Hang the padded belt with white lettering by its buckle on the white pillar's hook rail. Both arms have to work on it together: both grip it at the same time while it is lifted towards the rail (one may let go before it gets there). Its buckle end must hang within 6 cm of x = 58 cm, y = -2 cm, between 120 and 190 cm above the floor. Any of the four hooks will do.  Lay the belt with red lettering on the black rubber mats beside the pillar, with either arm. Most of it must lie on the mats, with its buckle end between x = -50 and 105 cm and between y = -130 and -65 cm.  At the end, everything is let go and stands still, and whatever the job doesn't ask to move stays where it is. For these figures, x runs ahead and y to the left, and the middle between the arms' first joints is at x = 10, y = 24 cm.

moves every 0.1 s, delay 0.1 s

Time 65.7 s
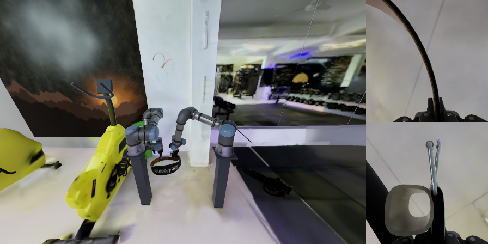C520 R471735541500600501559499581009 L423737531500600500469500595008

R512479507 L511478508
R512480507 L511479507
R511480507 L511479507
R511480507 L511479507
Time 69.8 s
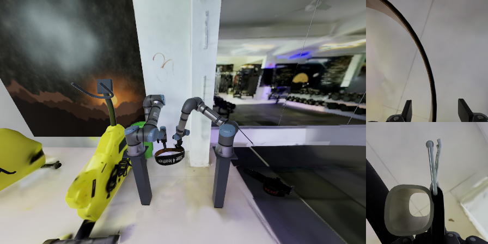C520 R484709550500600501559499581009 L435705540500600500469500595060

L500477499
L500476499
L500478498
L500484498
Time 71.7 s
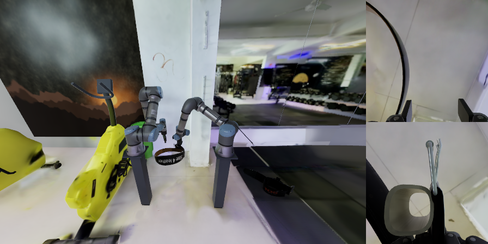C520 R484709550500600501559499581009 L435677558501600507467493594060

L497371565512498499500
L497393550510498499500
L495368548511498499500
L496400532508499499500
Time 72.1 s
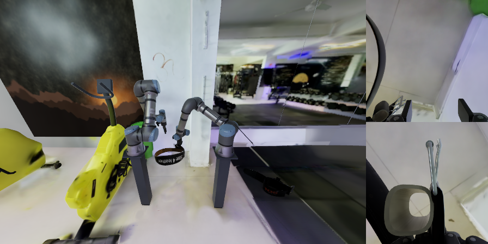C520 R484709550500600501559499581009 L435650572502599516466486593060

L494375528510498499500
L493351520512498499500
L494376513510498500500
L492358503512498500500
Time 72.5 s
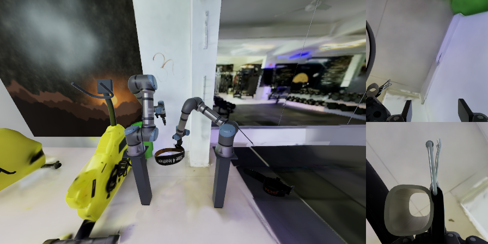C520 R484709550500600501559499581009 L434620579502597524464478591060

L494395498509499500500
L492380488510498500500
L491371477510498500500
L493396479508499500500
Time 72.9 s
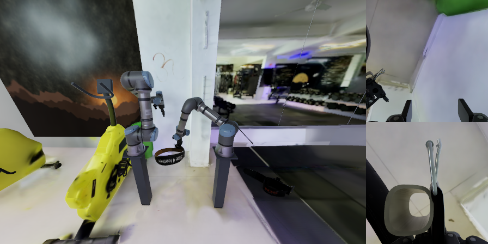C520 R484709550500600501559499581009 L432591578502595532463471588060

L493392471508499500500
L493400466508499500500
L494408464508499499500
L495427468506499499500
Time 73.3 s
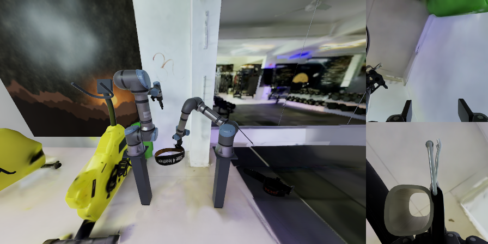C520 R484709550500600501559499581009 L431565571502592539463465586060

L496450477504499500500
L498471486
L498484493
L499492497
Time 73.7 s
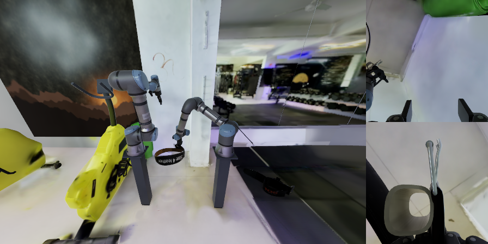C520 R484709550500600501559499581009 L430554565502591541462462584060

L499496499
L499498500
hold
hold
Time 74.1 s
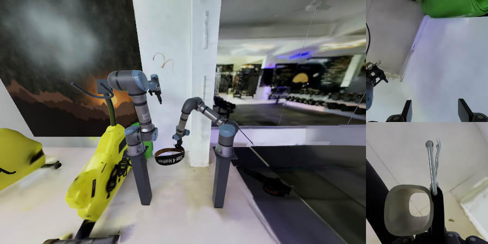C520 R484709550500600501559499581009 L430553565502591542462462584060

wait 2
R498496502
R492483507502500503491
R482461514504500507491
R470433523508501512491
R460403530511501518491
R454373535514501522491
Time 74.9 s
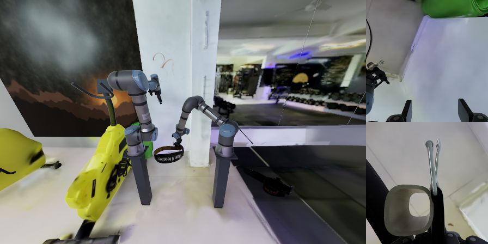C520 R479698554494600505559500581009 L430553565502591542462462584060

R463393528512501519491
R462371529514501522491
R474403520511501516491
R472374522514501521491
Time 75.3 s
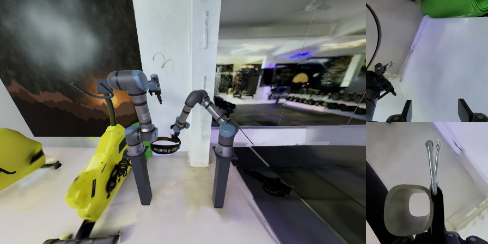C520 R469670562477596516559501580009 L430553565502591542462462584060

R474343521517501525491
R480367516514501521491
R487400511511500516491
R492378507513500519491
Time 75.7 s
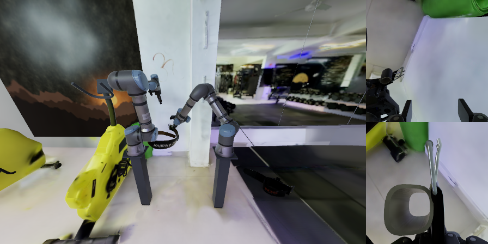C520 R463638566461588528560501580009 L430553565502591542462462584060

R498344503517500525491
R500363501515500522491
R502395500511500517491
R510373494514500520491
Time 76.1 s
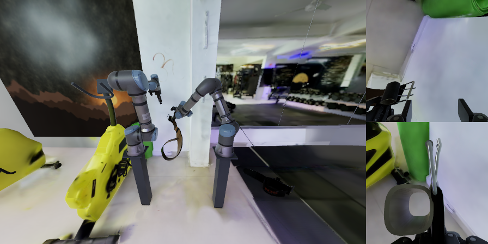C520 R462607567447576537559502580009 L430553565502591542462462584060

R520341485518500525491
R519362486515500522491
R517395488512500517490
R527379479514500520490
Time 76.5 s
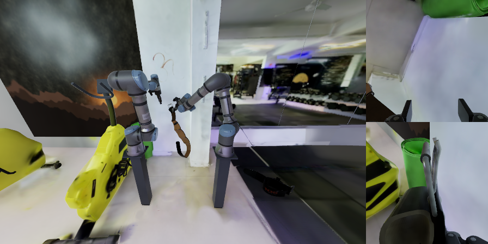C520 R465575565435560546559502581010 L430553565502591542462462584060

R542354468518500525490
R538374471515500522490
R531404477512500517491
R541393468514500519491
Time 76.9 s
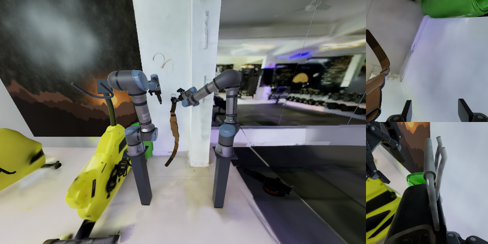C520 R473545559426542552558502581010 L430553565502591542462462584060

R556376456517500523491
R549394461514500520491
R562381450517499523491
R548415462512499517491
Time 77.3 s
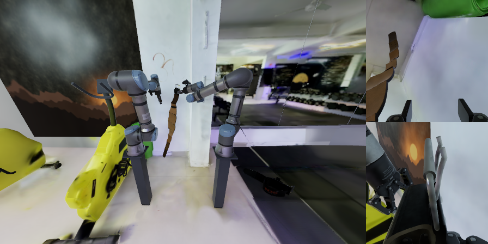C520 R484519550420523556558502581010 L430553565502591542462462584060

R558408453514499519491
R565406447515499520491
R554426457512500516491
R558427453513500516491
